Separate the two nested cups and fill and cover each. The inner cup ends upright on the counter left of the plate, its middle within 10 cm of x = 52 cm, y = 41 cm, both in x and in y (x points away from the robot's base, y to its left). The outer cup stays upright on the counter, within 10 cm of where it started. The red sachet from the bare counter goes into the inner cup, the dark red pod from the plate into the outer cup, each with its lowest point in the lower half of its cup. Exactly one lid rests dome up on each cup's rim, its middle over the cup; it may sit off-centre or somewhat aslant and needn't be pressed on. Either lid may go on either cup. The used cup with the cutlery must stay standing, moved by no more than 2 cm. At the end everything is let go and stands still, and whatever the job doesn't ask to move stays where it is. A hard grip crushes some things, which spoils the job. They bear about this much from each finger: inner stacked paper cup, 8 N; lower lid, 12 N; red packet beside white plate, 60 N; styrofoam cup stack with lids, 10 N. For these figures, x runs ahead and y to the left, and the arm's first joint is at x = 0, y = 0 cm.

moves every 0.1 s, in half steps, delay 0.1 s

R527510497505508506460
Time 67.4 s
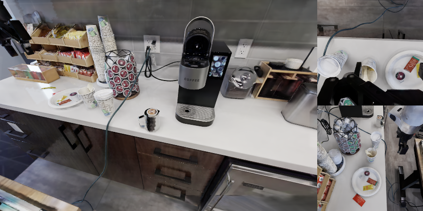C537 R371538375512599494404513525088e348452261

R551522493510516510460
R575532490515524516460
R587536488519528521460
R577530486519524518460
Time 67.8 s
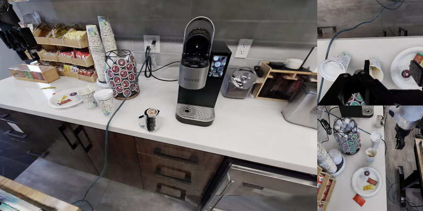C537 R380542374506600497407507535056e349452261

R574528486519524518468
R573526487522524518478
R566524488521522516488
R573526487522522518500
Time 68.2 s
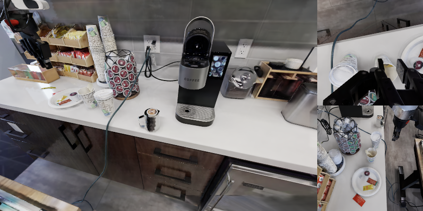C537 R391547373499600504411497546026e350452261

R575528487520524519500
R570526490519522518500
R575530493519522518500
R579532495519524518500
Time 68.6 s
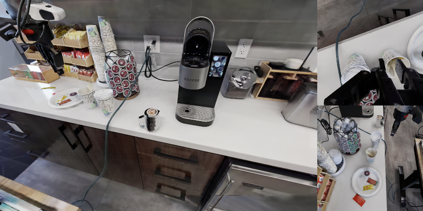C537 R404551370490598515420484558024e352452261

R577532497518522516500
R581534496518524516500
R584536496521524516500
R579532497519522515500
